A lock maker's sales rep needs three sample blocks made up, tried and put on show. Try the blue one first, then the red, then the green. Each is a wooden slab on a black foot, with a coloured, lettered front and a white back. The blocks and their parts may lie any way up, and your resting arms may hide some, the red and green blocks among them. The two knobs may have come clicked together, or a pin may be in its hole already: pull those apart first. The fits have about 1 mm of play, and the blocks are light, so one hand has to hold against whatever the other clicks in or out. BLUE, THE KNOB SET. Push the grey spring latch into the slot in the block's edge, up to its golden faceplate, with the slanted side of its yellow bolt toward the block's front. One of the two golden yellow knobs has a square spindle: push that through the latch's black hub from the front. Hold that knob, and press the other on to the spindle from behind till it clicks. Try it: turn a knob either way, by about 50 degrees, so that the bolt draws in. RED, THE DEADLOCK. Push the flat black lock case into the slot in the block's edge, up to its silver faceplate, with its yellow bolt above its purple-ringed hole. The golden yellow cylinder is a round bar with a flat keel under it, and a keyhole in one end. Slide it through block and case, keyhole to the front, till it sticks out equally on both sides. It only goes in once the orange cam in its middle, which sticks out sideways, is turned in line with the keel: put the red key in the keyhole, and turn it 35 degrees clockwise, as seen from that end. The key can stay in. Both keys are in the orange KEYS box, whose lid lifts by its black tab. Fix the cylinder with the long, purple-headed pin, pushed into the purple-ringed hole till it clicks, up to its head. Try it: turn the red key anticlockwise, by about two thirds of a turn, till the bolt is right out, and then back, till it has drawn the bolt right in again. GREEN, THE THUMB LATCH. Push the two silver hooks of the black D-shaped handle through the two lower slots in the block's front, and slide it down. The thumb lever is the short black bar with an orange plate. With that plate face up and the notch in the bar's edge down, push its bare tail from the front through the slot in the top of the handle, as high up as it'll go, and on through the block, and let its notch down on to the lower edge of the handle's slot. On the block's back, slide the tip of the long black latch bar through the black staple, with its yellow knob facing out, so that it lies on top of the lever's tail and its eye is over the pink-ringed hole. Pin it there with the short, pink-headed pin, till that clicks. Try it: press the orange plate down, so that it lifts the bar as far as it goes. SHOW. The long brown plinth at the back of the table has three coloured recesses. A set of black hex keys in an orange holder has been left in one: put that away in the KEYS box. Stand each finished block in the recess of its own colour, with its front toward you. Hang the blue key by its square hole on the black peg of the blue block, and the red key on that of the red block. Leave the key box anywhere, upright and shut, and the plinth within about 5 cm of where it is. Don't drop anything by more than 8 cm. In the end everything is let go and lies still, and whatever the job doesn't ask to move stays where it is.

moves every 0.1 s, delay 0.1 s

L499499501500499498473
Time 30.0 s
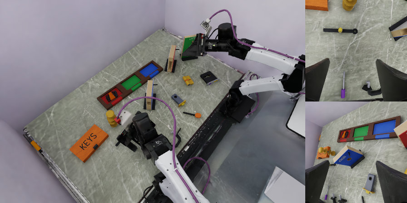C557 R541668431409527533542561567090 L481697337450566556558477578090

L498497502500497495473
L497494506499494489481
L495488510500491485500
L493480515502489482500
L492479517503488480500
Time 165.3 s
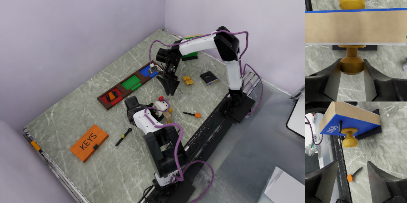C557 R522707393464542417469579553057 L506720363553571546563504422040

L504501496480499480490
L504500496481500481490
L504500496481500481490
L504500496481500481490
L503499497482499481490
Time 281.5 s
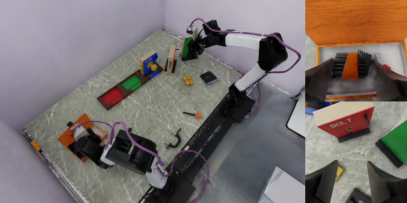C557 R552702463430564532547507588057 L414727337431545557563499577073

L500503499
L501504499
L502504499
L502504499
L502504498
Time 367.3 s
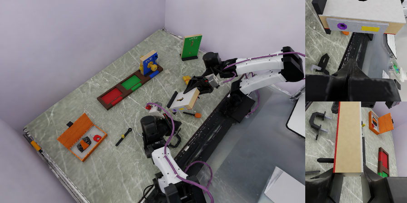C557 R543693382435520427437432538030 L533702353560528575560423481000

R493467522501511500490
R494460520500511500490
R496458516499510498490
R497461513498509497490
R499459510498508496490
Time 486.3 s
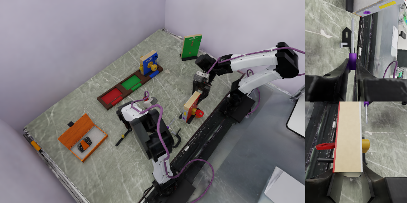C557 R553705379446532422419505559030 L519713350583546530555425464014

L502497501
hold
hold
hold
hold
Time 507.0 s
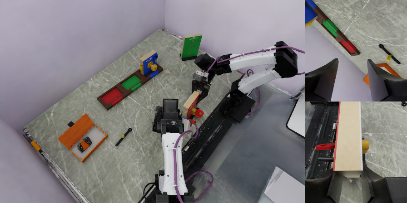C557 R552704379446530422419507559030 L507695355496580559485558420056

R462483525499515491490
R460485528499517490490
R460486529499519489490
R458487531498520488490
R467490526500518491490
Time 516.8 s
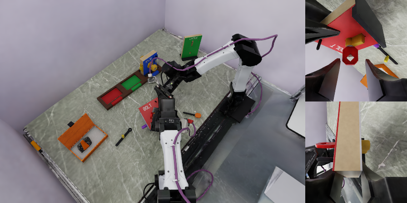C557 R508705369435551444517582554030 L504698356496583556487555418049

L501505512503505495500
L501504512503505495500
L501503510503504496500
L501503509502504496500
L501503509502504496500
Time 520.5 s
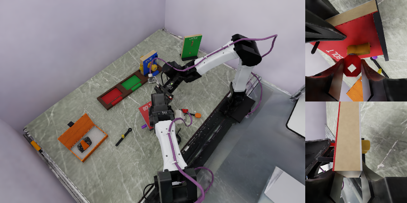C557 R508706369434551445517582554030 L503702361505584554514553417032

R502496497501504504490 L501496498493473483490
R501495498501504504490 L501495498494473482490
R501494499501504505490 L501493499495473482490
R501492500501504505490 L501492500496473482490
R501492501502505505490 L501492501496473482490
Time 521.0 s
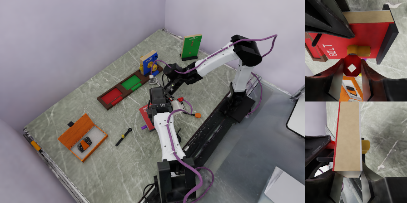C557 R509707368432549446517583554030 L503703361506587549546541421032

R501493500502504504490 L501492501495473483490
R500494500501504504490 L501494500494473483490
R499496499500503503490 L500495499493473483490
R499496499500503503490 L501495499494473483490
R499495499500503503490 L501494499494473483490
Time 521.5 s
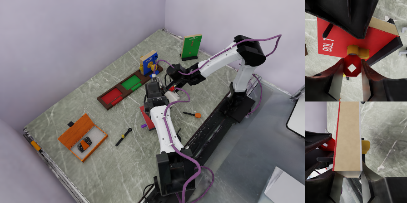C557 R509707369428549450517582555030 L503703361509588546574525437032

R499495499500503504490 L500494499494473483490
R499495500500503504490 L501494500494473483490
R499495500500503504490 L501494500494474483490
R499495500500503504490 L501494500494474484490
R499495500500503504490 L501494500494474484490
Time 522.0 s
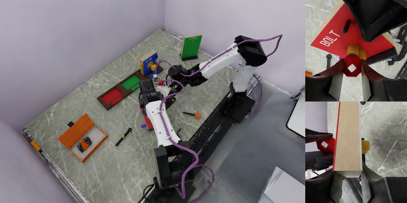C557 R510707368426547452517582555030 L502703361513589543592505461032

R498495500501503504490 L500494500494474484490
R497495500501503504490 L500494500493474484490
R497496500501503504490 L500494500493474483490
R498496500500503503490 L501495500493474483490
R499496500500503503490 L501495500493474483490
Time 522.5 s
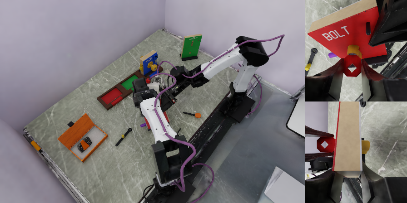C557 R510707368423546455517582555030 L502703361518589542598485489032

R499497500500503503490 L501495500493474483490
R498496500500503503490 L501495500493474484490
R498497500500503503490 L500495500493474484490
R498497500501503503490 L500495500493475484490
R498497500501503503490 L501496501493475483490
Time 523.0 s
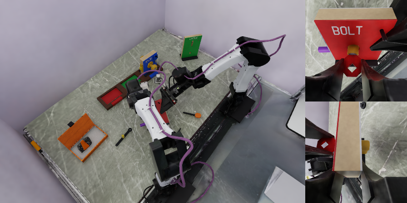C557 R510706368421545458517582554030 L501703361522588542593467519032

R499498500501503503490 L501496501492475483490
R499499500500503503490 L502497501492475483490
R500499499500503503490 L502497500492475483490
R499499499500502502490 L502497500493475483490
R500500499501502502490 L502498500493475482490
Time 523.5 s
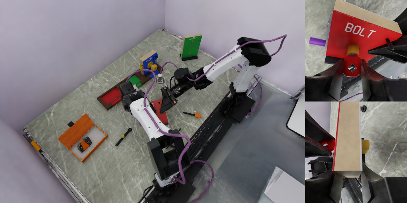C557 R510706368418542461516582554030 L500702361526586543576454546032

R500501498501502501490 L503500499493475482490
R501502498501502501490 L504501499493475482490
R501502499501503501490 L503501501493475482490
R500500500500503502490 L502499502494475483490
R499499501501503503490 L501497502494475484490
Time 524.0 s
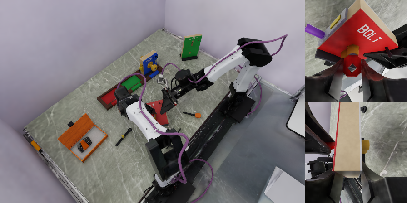C557 R510706367417542463517582555030 L501703360531584544548446569032

R499499501501503503490 L501497502495475484490
R499498500501503503490 L501496501495475484490
R499497499500503503490 L501496501495474484490
R498497499500503503490 L500495501495474484490
R498497500500503503490 L500495501495474485490
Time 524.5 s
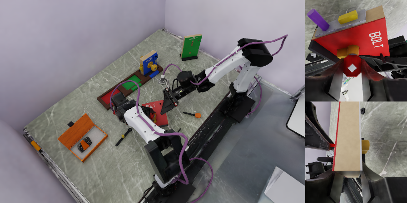C557 R511707367415541466517582555030 L501704360533581548515445582032

R498497500501503503490 L500495502495475485490
R498497500501503503490 L500495502495475485490
R498497500501503503490 L500495502495475484490
R499497500501503503490 L500495501495474483490
R499497500500503503490 L500495501494474483490
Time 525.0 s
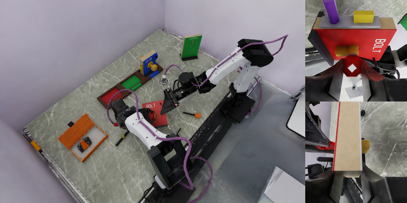C557 R510707367413539469518582555030 L501704359533578552482451585032

R499498500500503503490 L500495502494474483490
R499498500500503503490 L500496502494475484490
R499499500500502503490 L500496501494474483490
R499499499501502503490 L500496501494474483490
R499498499501502503490 L501496501494475483490
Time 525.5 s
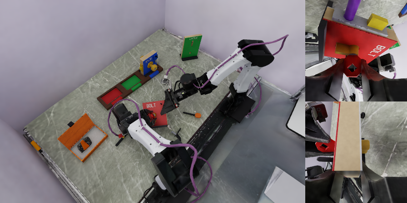C557 R511707367411537472517582555030 L502704359531576557450463578032

R499498499501503503490 L501497501495476483490
L501497501495481486490
L501497501496484489490
L501497502497490493490
L501498501498493495490
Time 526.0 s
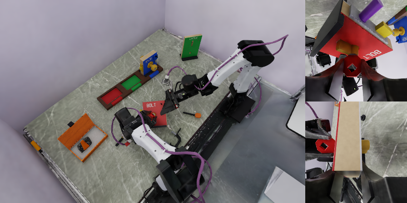C557 R510706367410535475517582555030 L502703359529574560428476565032

L501499501499496497490
L502499500499498498490
L502499500
L502499500
L502499500
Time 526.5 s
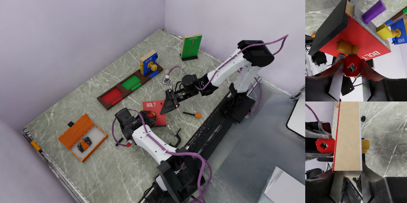C557 R510706367409535476517582555030 L501703359529574561425478562032

L502499500
L502499500
L502499499
hold
hold
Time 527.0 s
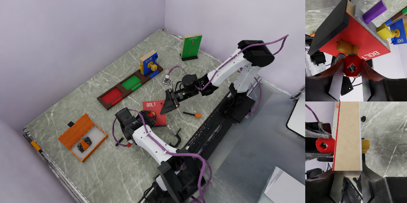C557 R510706367409535476517582555030 L502703360529574561424479561032

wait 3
R499501501 L500500500500502502490
R499501502 L499500500501504503490
R499501502 L499500500502510507490
R499501502499498499490 L498500500503515511490
R498500503 L498499501504520514490
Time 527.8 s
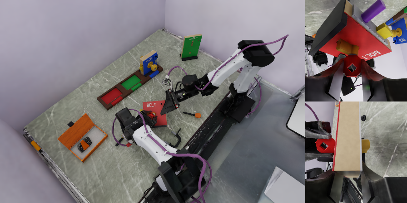C557 R510706367410535475516582555030 L502703359529575560427476564032

R498500504499498498490 L497499502505523515490
R498500503500498498490 L498499502506525516490
R497500502500497497490 L499499502506526517490
R497500502500497497490 L499499501507526517490
R496499502500497497490 L499499502507526517490
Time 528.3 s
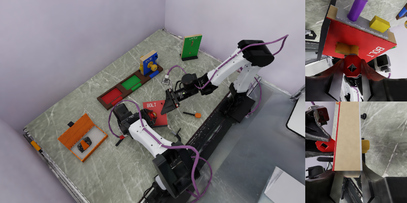C557 R511706367411535472516583554030 L502703359532577556450463579032

R496499501500497497490 L498498502507526518490
R495499501501497497490 L497498503507526518490
R495499502501497497490 L497498503507526518490
R495499502501498497490 L497499503507527518490
R496500502500498497490 L498499503507527517490
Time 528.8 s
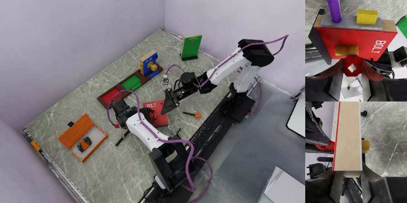C557 R511706367413537469516583554030 L502703359532579552482451586032

R497500501500498497490 L499500502507527517490
R497500502500498498490 L500500502507527516490
R498501501499498498490 L500500501507527516490
R498500501499498499490 L500500502506527516490
R497500501499498499490 L500500502506527516490
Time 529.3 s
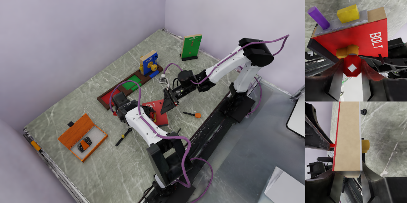C557 R511706367415540466516582555030 L501702360531582548517445582032

R497501501499498499490 L499500502506527516490
R497500501499498499490 L499500502506526516490
R498500501499498499490 L500500502506527516490
R499500502500498498490 L501500502506527515490
R498499502 L501500503506527515490
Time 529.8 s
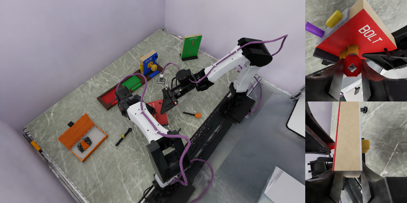C557 R510706367417541463516582555030 L501702360528585544551448569032

R498500502500498498490 L501500503506527515490
R499500502 L501500503506527515490
R499500502499498498490 L501500503506527515490
R499499503 L501500503506526514490
R498499503499498498490 L500499503506526515490
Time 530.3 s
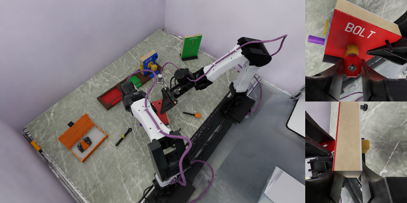C557 R510706367419543460516582555030 L501702360524588542577456546032

R498498503 L500499503506526515490
R497497503499499499490 L499498503506526515490
R497497503499499500490 L499497503506526515490
R497496503499498500490 L499496503507526516490
R497495503 L499496502507526516490
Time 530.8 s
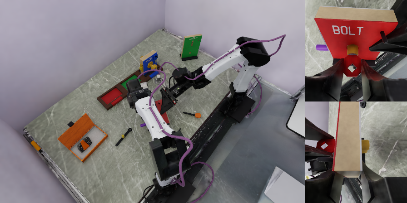C557 R510707367422545457517582555030 L502703360521589540593469519032

R497495502500498500490 L499495502507526516490
R497495502 L499496502507526516490
R497497502500498499490 L499498502507526516490
R498498502 L500499502506526516490
R499499502499498498490 L500500501506526516490
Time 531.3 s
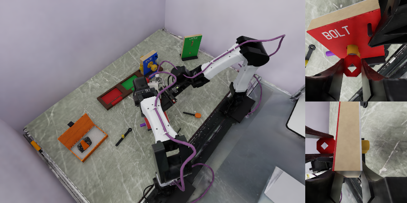C557 R509706368423545455516582555030 L502701361515590541599488489032

R500500502499498498490 L501502501506526515490
R501501502499497498490 L502503501506526515490
R501501502500497498490 L502503501506526515490
R501501502500498498490 L501503501506526515490
R500501501500498497490 L501503501505526515490
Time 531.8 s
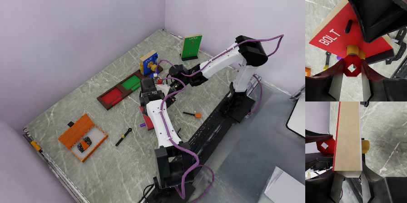C557 R509705368425546452515582554030 L502701361510590543592509461032

R500501501499498497490 L501503501505526515490
R501501502499497497490 L501503501505526515490
R502502502499497497490 L502504501505526514490
R502502501499497498490 L502503500505526514490
R501502500500497498490 L501504500505526515490
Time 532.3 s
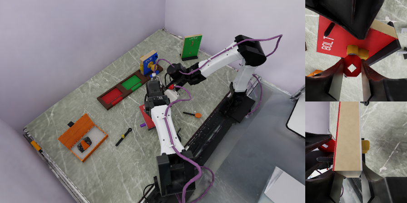C557 R509705368427547450516583554030 L502700361506588547573528438032

R502502500500497497490 L501504500504526515490
R502502500500497497490 L501505500504526515490
R502502501499498497490 L502504501504526515490
R502503501499498497490 L502505500504526516490
R502503500499497497490 L502505500504525516490
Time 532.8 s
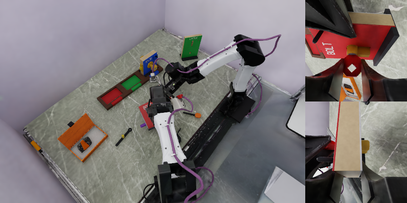C557 R508704369429547447515583554030 L503700361504586551546544423032

R501502500499497497490 L501505500504525516490
R501502500500497497490 L500504500504525516490
R501502501500498497490 L500504501504526516490
R502502501500498497490 L500504501504525516490
R502502500499498497490 L499504501504524515490
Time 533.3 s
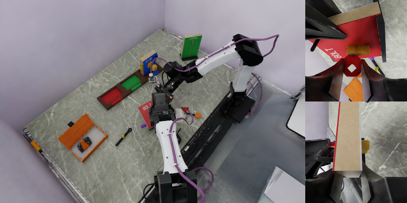C557 R508704369432549445515583554030 L503701360503583555513555417032

R502503500499498497490 L499505501503520512490
R502503500499498497490 L499505501502516509490
R502502500 L500504501501510505490
R502502500 L501504501500506502490
R503502499 L501504500500504500490
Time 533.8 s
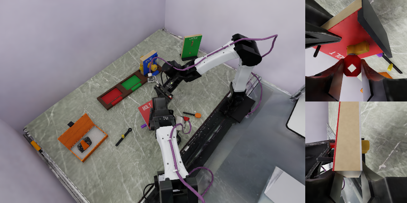C557 R508704369434549444515583554030 L503701360503582558489558419032

R503503499 L501504500
R502503499 L500505500
R502502499 L500504500
R501502499 L500503500
hold
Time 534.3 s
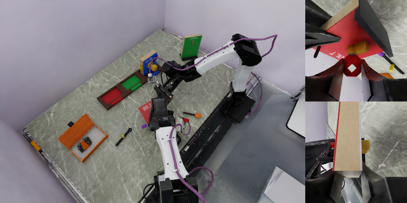C557 R508705369435550443516583554030 L503701360505581558486558420032

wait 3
L500500500
L500499499
L499496498
L499494496
L498489493
L497485490
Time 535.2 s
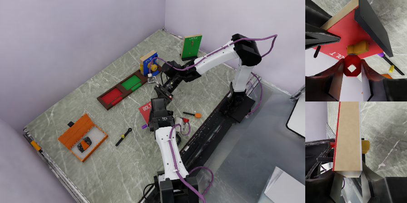C557 R508705369435550443516583554030 L503702360506581558487558420032

L495480487
L493476486
R499502502 L493477487499498502490
R500505504502503499490 L493479488499498503490
R501508506502503497490 L494483491499498503490
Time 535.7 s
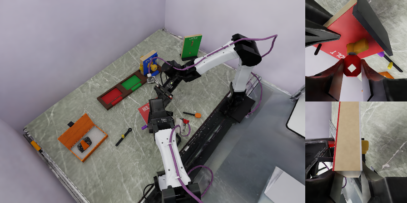C557 R508703367435547440512584552030 L503698357508581558486558420032

R502510507503504497490 L494484493500498503490
R502510508503504497490 L494485494500498502490
R502510508503504497490 L494486494500497502490
R502510507503504497490 L494485494500497502490
R502509507502504497490 L494485495500497503490
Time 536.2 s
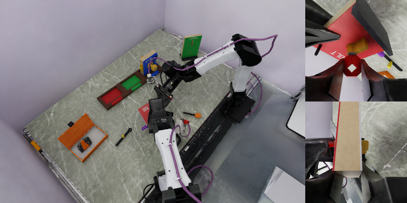C557 R508702367436546439512585552030 L503698357508582557485558420032

R502509507502503497490 L494486496501497503490
R503505503 L496493497
R503495492498496501490 L497500501
R503490484496493503490 L497501504
R503490483496493503490 L498501506
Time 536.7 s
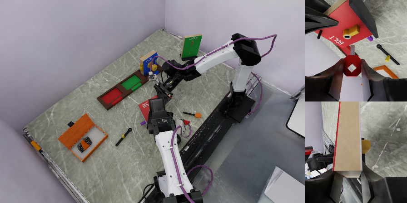C557 R507707374432554450522580556030 L502694354505582556486557419032

R503490484496493503490 L499501506
R502490488496494503490 L500500506
R501491493496496503490 L500499505
R499492497497498502490 L500499503
R498494499
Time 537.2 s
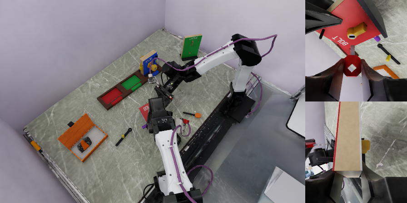C557 R509706370435551444518582555030 L501694355504582557487557419032

R498496501
R498497502 L501502500
R498498502 L501502499
R498498502 L501502499
R498498501 L501502499
R498498501 L501502499
R498498501 L501502499
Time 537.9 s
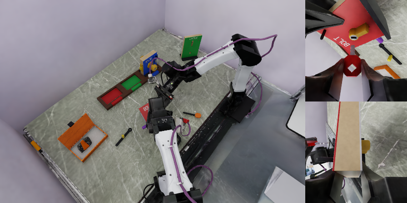C557 R509705369435550443516583554030 L501693355504581558487558420032

R498498501 L500502499
R498498501 L500502499
R499498500 L501502499
R498498501 L501502499
R499499501 L501502499
L500502499
L500502499
hold
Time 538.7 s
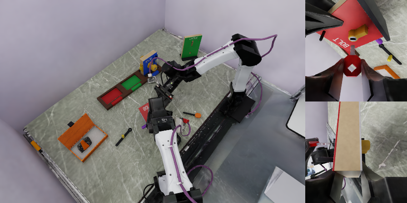C557 R508705369435550443516583553030 L501694355504581558487558420032

hold
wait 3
R504499501500498500490 L497498504500498498490
R509498502499495499490 L493495507500496497490
R520494504496489499490 L483490516501490494490
R530490507494483498490 L473480525504485491490
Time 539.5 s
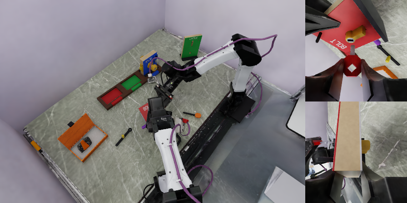C557 R509705369435550442516583553030 L500696355504583555489556418032

R528489504494484499490 L477475524506486493490
R524487506493484499490 L474474526507485492490
R520488508492483500490 L473475527507485491490
R518490509491484499490 L473476527507485491490
R508499518492487498490 L468482529507484491490
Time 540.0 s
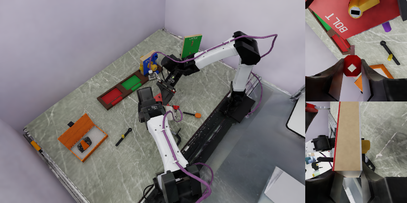C557 R513701375442546433509585552030 L490693363501583556509556418032

R500512522492489495490 L469487530507485491490
R499521520493490493490 L471489529507486492490
R499520520495491494490 L470495532507487493490
R501514517497492497490 L472500533507489493490
R499506515498492500490 L471504535507489493490
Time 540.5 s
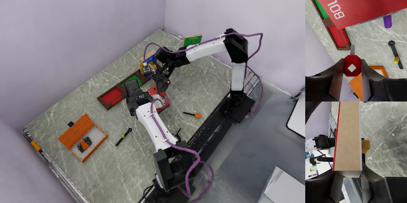C557 R507701387444545430503585552030 L479695371500583556529554421032

R497502517501492503490 L469508535508489493490
R496501519503493504490 L469509535508489494490
R498503517503493503490 L472506533508490495490
R497503521506494504490 L475501530508492496490
R495504525509494505490 L479497526509493497490
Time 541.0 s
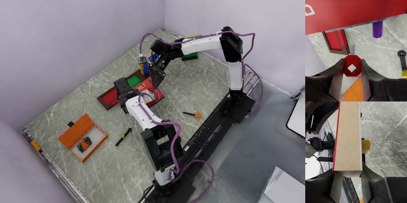C557 R500697397441545433490578561030 L469706380500583556544550425032

R498508519507495502490 L484491520508495498490
R500508521510496502490 L489486517508497499490
R502509522513496501490 L492483514507499500490
R505507522517497500490 L494483513507499501490
R507506524521497499490 L494484511506499501490
